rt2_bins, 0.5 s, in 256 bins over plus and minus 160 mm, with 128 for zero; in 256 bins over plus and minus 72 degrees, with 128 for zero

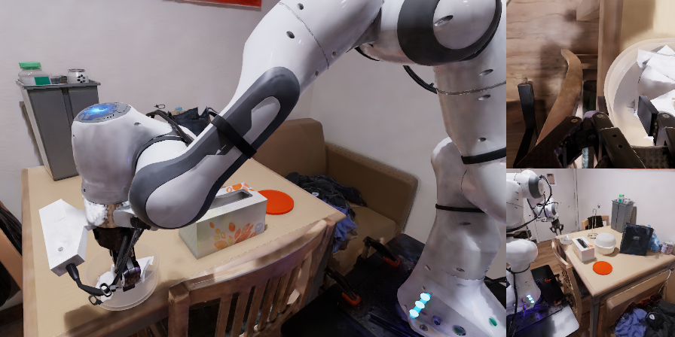R 398 534 100, 13 -1 -99, 99 -5 13, 36. Camera -62 634 545, 67 -61 -42, -64 -76 7

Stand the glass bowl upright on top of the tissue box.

0 128 128 128 128 128 128 150
